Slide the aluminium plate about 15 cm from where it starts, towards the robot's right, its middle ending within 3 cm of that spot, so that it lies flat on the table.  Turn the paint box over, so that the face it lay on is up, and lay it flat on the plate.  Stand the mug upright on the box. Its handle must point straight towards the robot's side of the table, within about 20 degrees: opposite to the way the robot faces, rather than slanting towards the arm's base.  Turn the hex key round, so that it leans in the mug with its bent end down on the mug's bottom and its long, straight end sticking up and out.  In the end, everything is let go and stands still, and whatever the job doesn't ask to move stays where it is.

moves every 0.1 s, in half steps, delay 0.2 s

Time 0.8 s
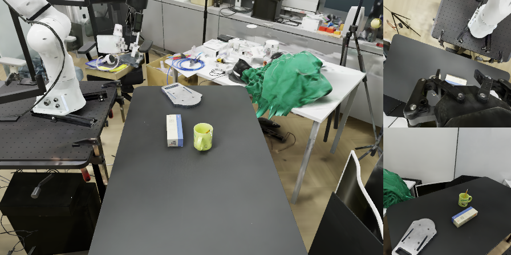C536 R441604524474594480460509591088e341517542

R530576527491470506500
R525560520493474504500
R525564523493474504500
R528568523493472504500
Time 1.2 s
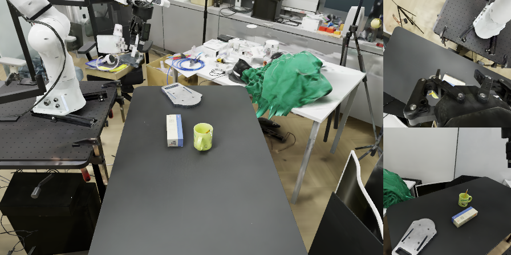C536 R444613528474593475450510586088e346516542

R531576528492468503500
R525560523493474504500
R527564524493474504500
R530566524493472504500
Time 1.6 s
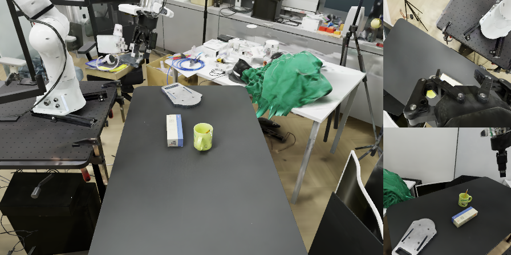C536 R447623532475592469440511579088e353516543

R534576528493470504500
R525562523493476504500
R528564526493474504500
R531568526493472504500
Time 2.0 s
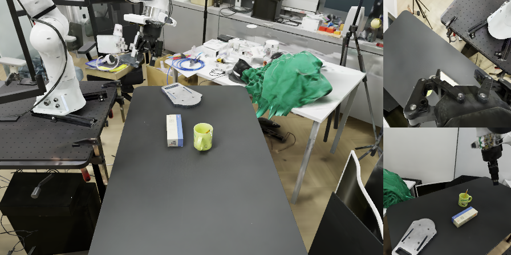C536 R450634537477590463429511570088e362515545

R534576531493470504500
R528562526494476506500
R530566527494476506500
R534568528493474504500
